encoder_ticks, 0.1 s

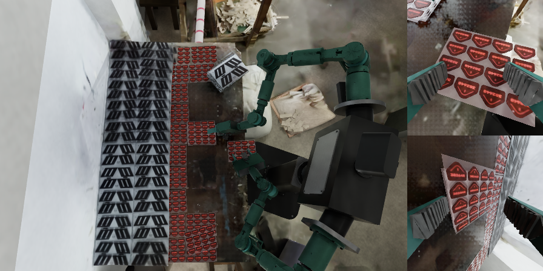R joints -40 80 -2 -83 1 66 -2, 466 -78 62, 69 29 -66, 61 26 75, 80. L joints 58 89 -4 -86 0 63 -58, 285 -18 23, 40 -48 -78, -77 -64 0, 80. Camera 408 244 1471, 8 -20 -98, -94 -34 0
1593,2953,2020,1105,2060,2799,2023,80,2704,3058,2005,1066,2049,2769,1389,80

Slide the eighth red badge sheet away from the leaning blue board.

1599,2943,2016,1054,2065,2842,2026,80,2695,3056,1998,1028,2026,2813,1402,80
